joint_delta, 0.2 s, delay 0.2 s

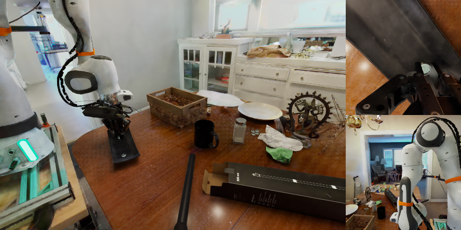R joints -10 19 15 -167 31 188 -64, 300 -12 31, -1 0 -100, -58 81 1, 18. Camera 134 -689 454, 51 73 -46, 80 -59 -6

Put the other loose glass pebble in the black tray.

R504497495499502494499482
